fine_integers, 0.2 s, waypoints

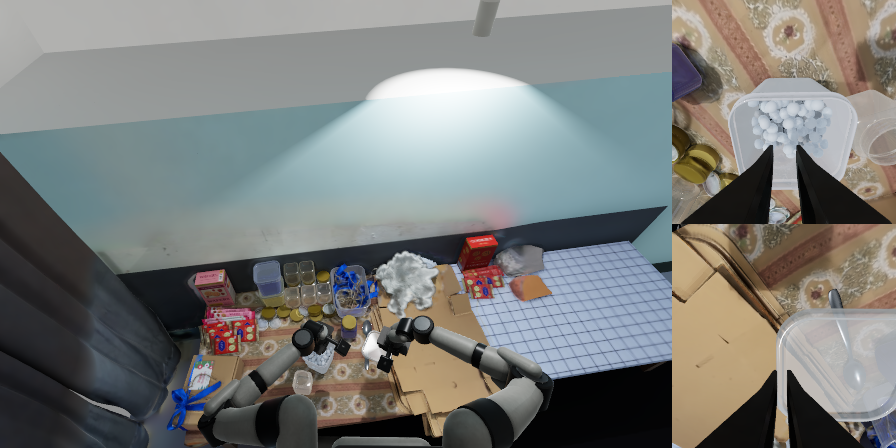R 386 -95 136, -2 0 -100, 44 90 -1, 7. L 408 156 120, 1 1 -100, -90 44 0, 18. Camera -80 65 1283, 68 3 -73, 1 -100 -3
38574,-9489,13580,-7122,-30441,82,741,40760,15552,12030,-16541,26624,32,1838

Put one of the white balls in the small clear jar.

38567,-9474,13591,-7123,-30442,84,0,40596,15729,9524,-16600,26605,28,1930
